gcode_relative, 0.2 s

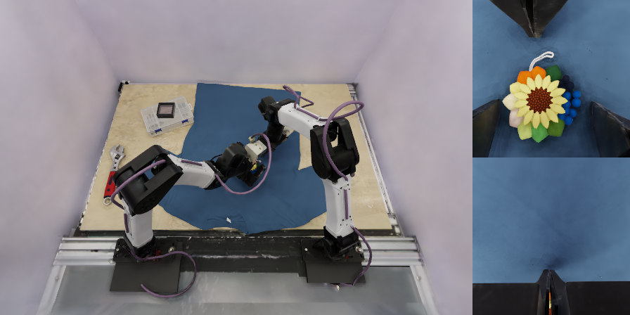R 365 -103 22, 2 1 -100, -74 -67 -2, 0. L 303 -46 21, 52 -60 -60, -75 -66 1, 88. Camera -110 11 855, 48 0 -88, 0 -100 0

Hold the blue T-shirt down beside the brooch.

T1 G91 G1 X0.4 Y0.2 Z0.1
T2 G91 G1 X1.4 Y-1.5 Z-1.8 A-0.1 B0.2 C0.1 S89.0
